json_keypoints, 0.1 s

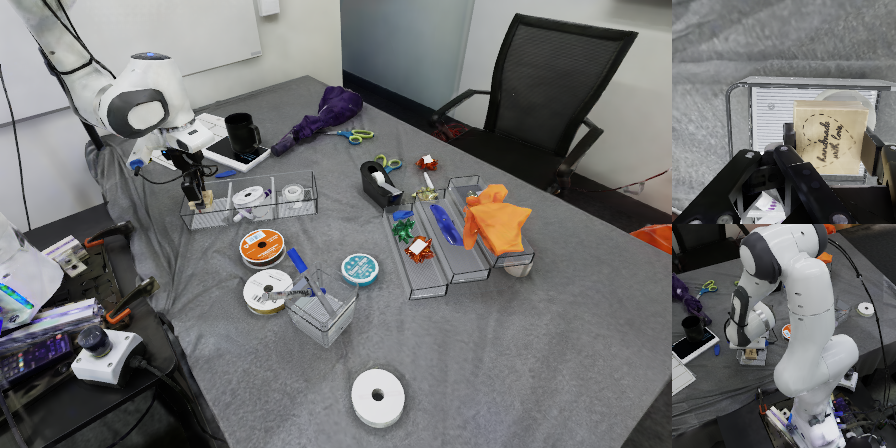R 381 83 46, -1 0 -100, 46 89 -1, 50. Camera 251 -713 606, 41 61 -68, 81 -59 -4
{"arm": {"points": [382.3, 83.3, 166.0, 364.8, 51.7, 46.3, 396.6, 113.9, 45.6]}}

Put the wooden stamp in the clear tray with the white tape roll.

{"arm": {"points": [382.7, 85.3, 161.3, 376.4, 72.7, 41.2, 390.0, 98.8, 41.4]}}
